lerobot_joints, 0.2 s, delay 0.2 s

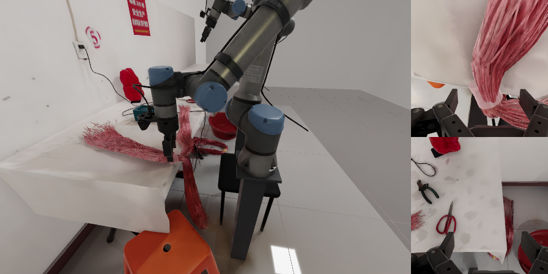R joints -73 -55 -111 -77 81 14, 380 -479 1148, 48 -2 -88, -2 -100 2, 87. L joints -60 -82 -144 -44 90 17, 338 451 770, 1 0 -100, 21 -98 0, 83. Camera 121 932 1159, 14 -84 -52, -99 -16 0
{"right_j1.pos": -73.3, "right_j2.pos": -54.9, "right_j3.pos": -111.0, "right_j4.pos": -76.6, "right_j5.pos": 81.2, "right_j6.pos": 14.2, "right_grip.pos": 99, "left_j1.pos": -60.2, "left_j2.pos": -81.6, "left_j3.pos": -143.7, "left_j4.pos": -44.4, "left_j5.pos": 90.0, "left_j6.pos": 17.1, "left_grip.pos": 94}

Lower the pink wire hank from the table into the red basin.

{"right_j1.pos": -73.3, "right_j2.pos": -54.9, "right_j3.pos": -111.0, "right_j4.pos": -76.6, "right_j5.pos": 81.2, "right_j6.pos": 14.2, "right_grip.pos": 99, "left_j1.pos": -60.1, "left_j2.pos": -83.0, "left_j3.pos": -144.5, "left_j4.pos": -42.3, "left_j5.pos": 90.0, "left_j6.pos": 14.9, "left_grip.pos": 89}
